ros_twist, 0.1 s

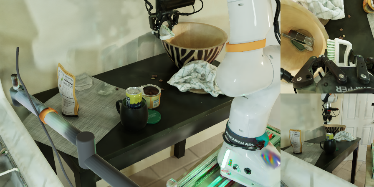R 591 -259 199, -2 -2 -100, 23 97 -2, 60. Camera -423 842 855, 61 -58 -54, -69 -73 0

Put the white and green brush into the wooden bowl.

twist: {linear: {x: -0.001, y: -0.099, z: 0.010}, angular: {x: -0.03, y: 0.01, z: -0.16}}
gripper: {position: 0.020}
